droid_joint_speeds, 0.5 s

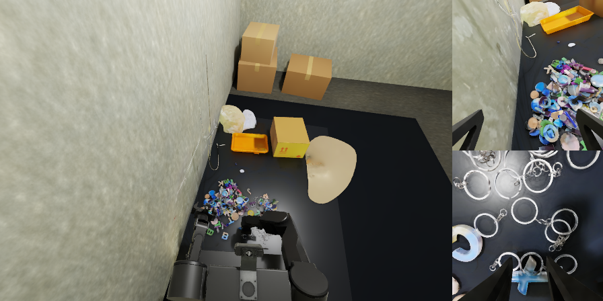R joints -52 4 122 -46 125 -15 -44, 381 -58 25, 4 -11 -99, -100 5 -5, 37. L joints -5 -11 -6 104 -6 -1 -32, 434 222 281, 92 0 -40, -13 -95 -29, 99. Camera -53 69 1472, 62 3 -79, 5 -100 0

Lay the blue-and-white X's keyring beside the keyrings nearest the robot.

[0.02, -0.03, 0.00, 0.05, 0.00, 0.00, 0.01, 0.62, 0.00, 0.00, 0.00, 0.00, 0.00, 0.00, 0.00, 0.01]
